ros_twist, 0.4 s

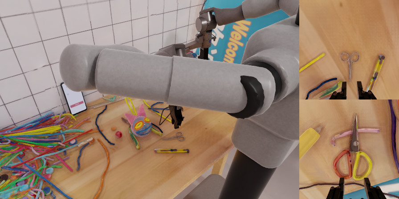R 486 -316 72, -5 -10 -99, 91 -41 0, 37. L 264 119 81, -2 -5 -100, -91 41 -1, 19. Camera -137 569 645, 62 -50 -60, -63 -78 0

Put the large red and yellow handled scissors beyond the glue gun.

right_twist: {linear: {x: 0.004, y: 0.002, z: 0.004}, angular: {x: 0.02, y: -0.01, z: -0.01}}
right_gripper: {position: 0.037}
left_twist: {linear: {x: 0.000, y: 0.000, z: 0.000}, angular: {x: 0.00, y: 0.00, z: 0.00}}
left_gripper: {position: 0.019}
